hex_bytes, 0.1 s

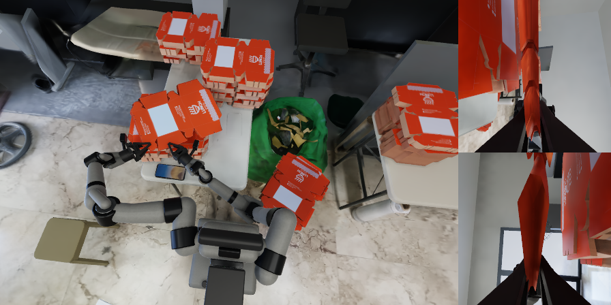R -270 994 484, -75 -11 66, -8 99 7, 10. L -371 985 480, 85 6 53, 9 -99 -4, 10. Camera 1244, 2 91 41, 100 -2 0

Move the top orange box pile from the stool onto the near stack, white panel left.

7F48028077F78067FFFFF8067FD7F38018097F5FFF
